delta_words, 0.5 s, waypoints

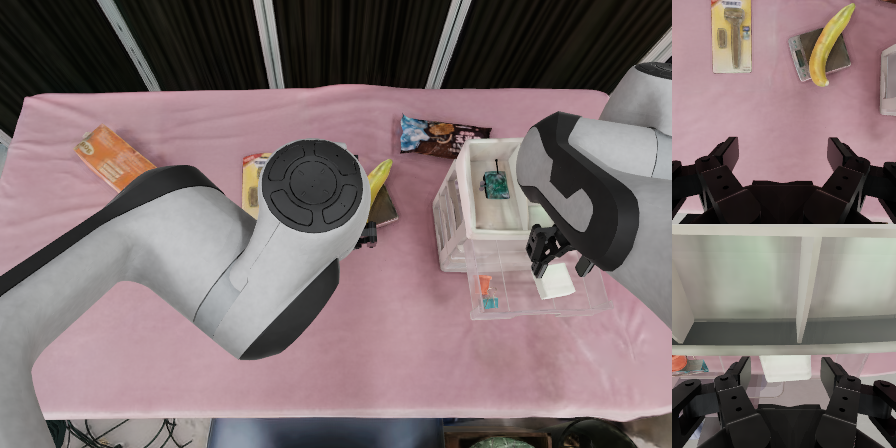R 358 669 190, 1 92 -39, 100 0 4, 61. L -19 586 203, -1 98 21, 100 0 4, 78. Camera 849, 0 93 37, 100 0 0

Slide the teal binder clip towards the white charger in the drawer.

R left 12 up 57 near 4 tipaway 1 open 1 L right 62 up 8 away 46 tipaway 5 cw 23 tipright 5 close 44
